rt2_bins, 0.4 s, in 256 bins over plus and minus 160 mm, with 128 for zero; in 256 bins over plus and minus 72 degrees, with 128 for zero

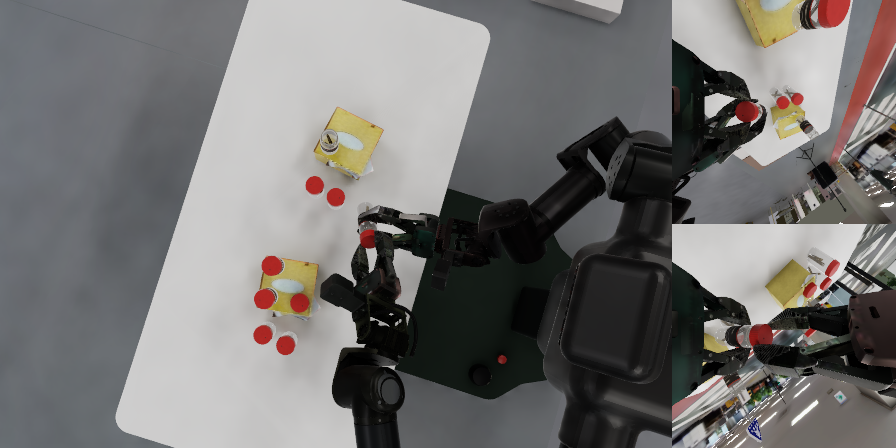R 411 -58 132, 97 11 -20, 22 -65 73, 38. L 385 -27 166, 27 -68 -68, -42 -72 55, 42. Camera 441 39 1372, 2 -6 -100, -95 -31 0

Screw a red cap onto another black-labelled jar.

0 127 130 129 128 128 128 192 129 128 128 170 81 57 158
